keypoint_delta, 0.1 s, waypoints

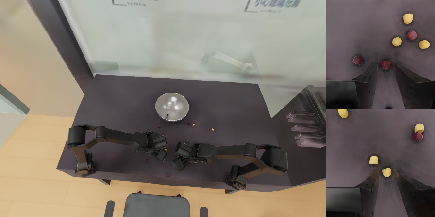R 137 913 287, -18 94 28, 84 0 54, 25. L -43 913 334, 17 94 28, 85 0 -53, 24. Camera 936, 1 83 56, 100 -1 0

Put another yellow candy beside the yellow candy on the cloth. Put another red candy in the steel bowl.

R499508503497499496504499501 L501507503504500496497501501
